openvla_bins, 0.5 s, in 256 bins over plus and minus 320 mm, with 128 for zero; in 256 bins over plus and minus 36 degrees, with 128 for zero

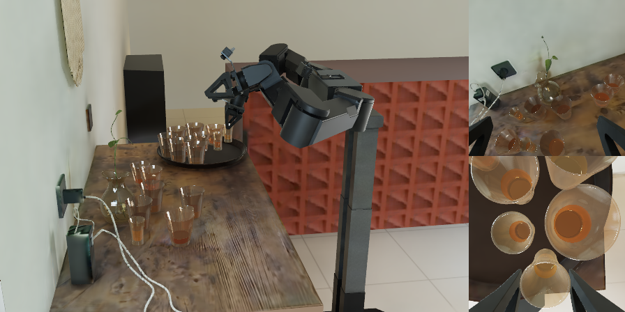R -25 -126 2218, -36 89 29, -8 -34 94, 44. L -70 -180 1599, -93 37 3, 1 -4 100, 99. Camera 737, 0 -94 -34

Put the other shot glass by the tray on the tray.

128 134 131 128 128 127 87 128 128 128 128 128 128 253
